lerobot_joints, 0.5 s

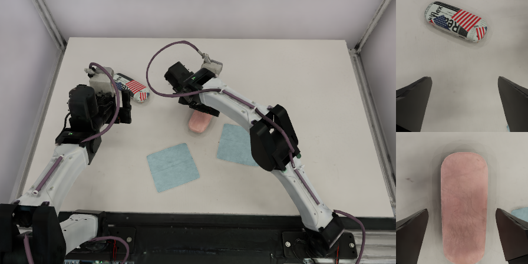R joints 45 141 128 -59 36 61, 430 19 56, 60 -24 -76, -37 -93 0, 85. L joints -3 64 37 4 3 2, 356 283 153, 89 -10 -45, -11 -99 0, 85. Camera -176 17 938, 49 2 -87, 3 -100 -1
{"right_j1.pos": 44.5, "right_j2.pos": 141.3, "right_j3.pos": 128.2, "right_j4.pos": -59.4, "right_j5.pos": 35.8, "right_j6.pos": 60.8, "right_grip.pos": 99, "left_j1.pos": -2.8, "left_j2.pos": 64.3, "left_j3.pos": 37.0, "left_j4.pos": 4.3, "left_j5.pos": 3.0, "left_j6.pos": 2.4, "left_grip.pos": 99}

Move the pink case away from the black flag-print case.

{"right_j1.pos": 44.9, "right_j2.pos": 140.8, "right_j3.pos": 122.4, "right_j4.pos": -55.0, "right_j5.pos": 37.1, "right_j6.pos": 61.3, "right_grip.pos": 100, "left_j1.pos": -2.5, "left_j2.pos": 63.7, "left_j3.pos": 36.9, "left_j4.pos": 4.3, "left_j5.pos": 2.9, "left_j6.pos": 2.3, "left_grip.pos": 100}
